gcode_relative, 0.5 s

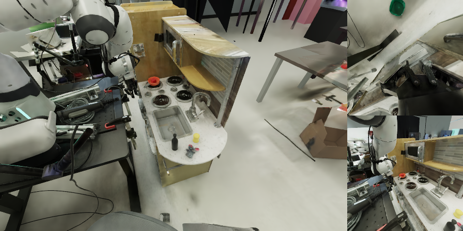R 394 349 -33, 8 -7 -99, 58 82 -2, 39. Camera 431 -603 662, 19 68 -71, 96 -27 0

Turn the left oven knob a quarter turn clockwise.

G91 G1 X0.3 Y-0.9 Z-3.4 A0.2 B0.0 C-0.2 S39.6
